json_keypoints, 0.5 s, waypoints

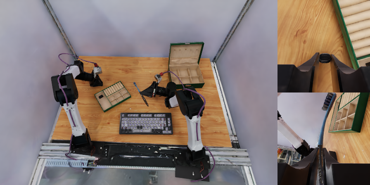R 360 17 98, 13 99 4, 32 -1 -95, 8. L 440 328 37, 28 -75 -60, -92 -39 5, 19. Camera -146 -47 954, 50 9 -86, 13 -99 -3
{"right": {"points": [343.9, -102.1, 93.0, 355.4, 16.9, 111.0, 364.6, 16.6, 84.0]}, "left": {"points": [406.2, 417.6, 108.3, 422.2, 320.1, 37.6, 458.2, 335.2, 35.6]}}

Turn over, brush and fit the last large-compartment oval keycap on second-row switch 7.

{"right": {"points": [343.9, -102.1, 93.0, 356.8, 16.8, 106.9, 363.3, 16.6, 88.0]}, "left": {"points": [410.7, 420.5, 88.1, 438.7, 323.6, 22.4, 457.2, 331.2, 22.0]}}
